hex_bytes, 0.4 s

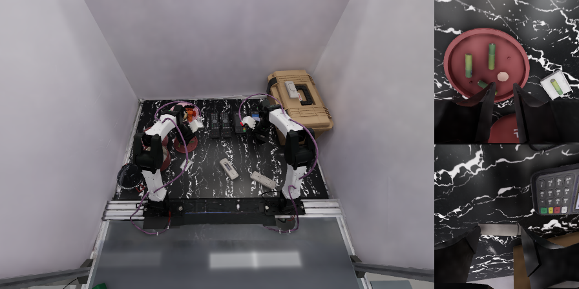R 253 886 561, -19 98 8, 29 -2 96, 61. L -185 894 541, 33 94 8, 39 -6 -92, 28. Camera 952, 0 86 50, 100 0 0

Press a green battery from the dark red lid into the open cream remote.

77289E8A68017E28D465B8067AD84A80686E89FB23
